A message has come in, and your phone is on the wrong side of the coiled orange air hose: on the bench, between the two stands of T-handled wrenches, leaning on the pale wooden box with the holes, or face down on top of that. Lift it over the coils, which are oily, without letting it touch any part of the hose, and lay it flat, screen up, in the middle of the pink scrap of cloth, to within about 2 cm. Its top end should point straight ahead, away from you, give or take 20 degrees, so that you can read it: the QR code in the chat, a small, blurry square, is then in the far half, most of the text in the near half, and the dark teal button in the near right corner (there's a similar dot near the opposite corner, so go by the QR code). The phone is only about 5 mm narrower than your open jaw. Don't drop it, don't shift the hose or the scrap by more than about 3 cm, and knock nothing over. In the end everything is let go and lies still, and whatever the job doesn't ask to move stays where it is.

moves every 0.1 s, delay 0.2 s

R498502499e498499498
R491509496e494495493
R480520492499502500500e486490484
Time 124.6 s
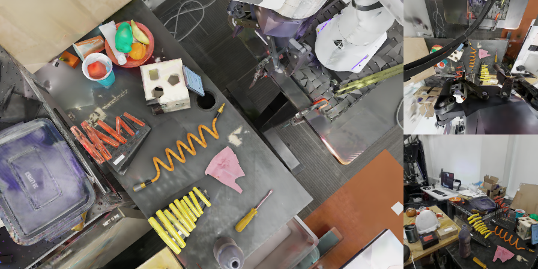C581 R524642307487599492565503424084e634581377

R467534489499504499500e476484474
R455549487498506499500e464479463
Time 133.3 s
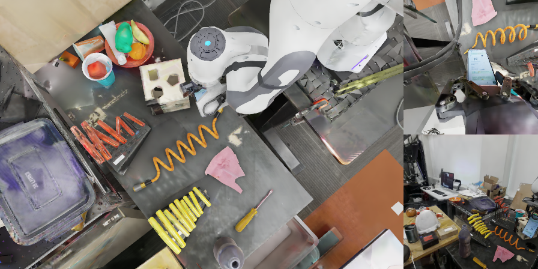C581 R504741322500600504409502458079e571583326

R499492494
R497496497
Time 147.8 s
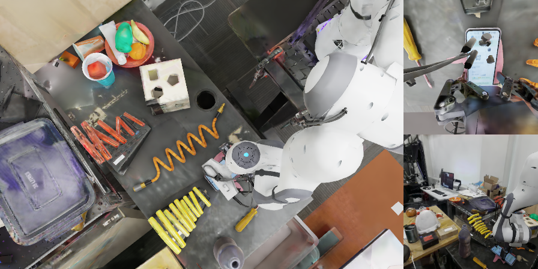C581 R529794269500600500438500579085e571629282

R508431505
R509448506
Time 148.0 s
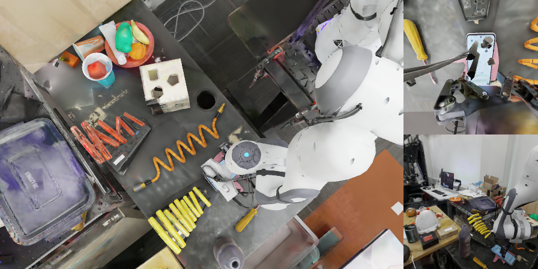C581 R528784268499600500438499579085e575620283

R510467507
R508484508
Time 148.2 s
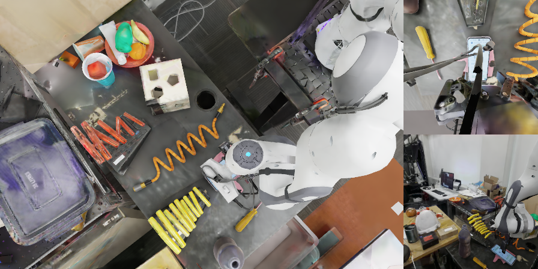C581 R528777268500600500438500579085e578615285

R505495509
R503499508
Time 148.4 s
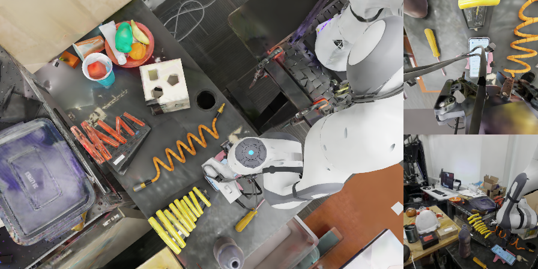C581 R530773268500600499439501579085e580611286

R501499505
R500499503
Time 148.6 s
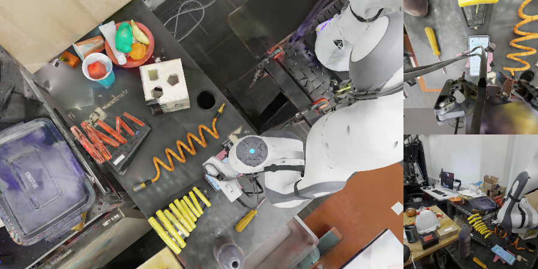C581 R531774269501600500439500579085e580611287

R499498500
R499498499
